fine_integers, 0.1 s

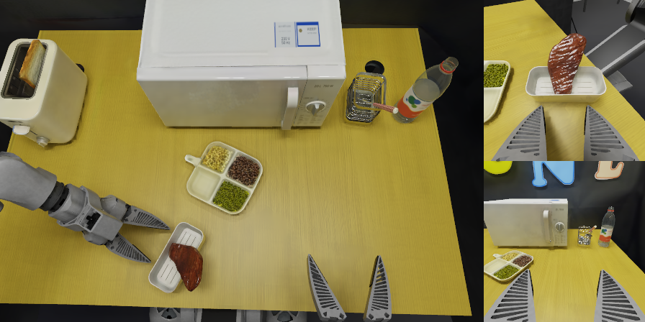R 209 -260 166, 92 0 -39, 0 -100 1, 119. L 244 149 41, -27 -55 -79, -89 45 0, 75. Base. Camera 205 -84 797, 31 4 -95, 2 -100 -3
20904,-25985,16629,26189,105,17310,11913,24423,14898,4074,13307,-21636,4636,7494,0,0,0

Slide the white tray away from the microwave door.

20907,-25984,16618,26192,105,17305,11913,23406,14283,2772,13318,-21585,4447,7492,-14,0,1
